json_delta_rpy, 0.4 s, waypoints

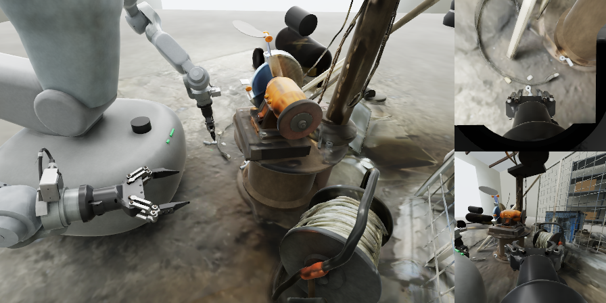R 313 -266 321, 87 47 -14, 47 -88 0, 96. L 276 322 48, 18 4 -98, 25 -97 0, 41. Camera 455 -611 699, -9 78 -62, 99 12 0

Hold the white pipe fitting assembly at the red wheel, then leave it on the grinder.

{"right": {"position": {"x": 0.0, "y": 0.1, "z": 0.1}, "rotation": {"roll": 0.0, "pitch": 0.0, "yaw": 0.1}, "grip": 1.00}, "left": {"position": {"x": 1.8, "y": 5.8, "z": -29.5}, "rotation": {"roll": -0.1, "pitch": 0.5, "yaw": 1.5}, "grip": 0.42}}
